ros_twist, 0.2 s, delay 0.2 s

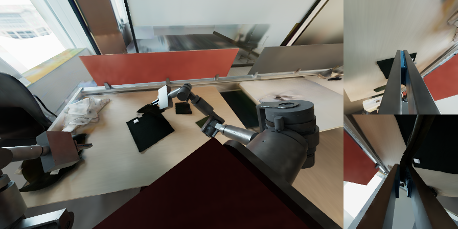R 556 -230 193, 62 44 -65, -78 40 -47, 9. L 454 211 198, 32 -35 -88, 94 3 33, 0. Base. Head -34 50. Camera 46 -43 694, 53 -36 -77, -56 -83 0

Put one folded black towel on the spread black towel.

right_twist: {linear: {x: -0.045, y: 0.034, z: -0.017}, angular: {x: -0.12, y: 0.04, z: 0.03}}
right_gripper: {position: 0.000}
left_twist: {linear: {x: 0.000, y: 0.000, z: 0.000}, angular: {x: 0.00, y: 0.00, z: 0.00}}
left_gripper: {position: 0.000}
cmd_vel: {linear: {x: 0.000, y: 0.000}, angular: {z: 0.00}}
head: {pan: 0.00, tilt: 0.00}
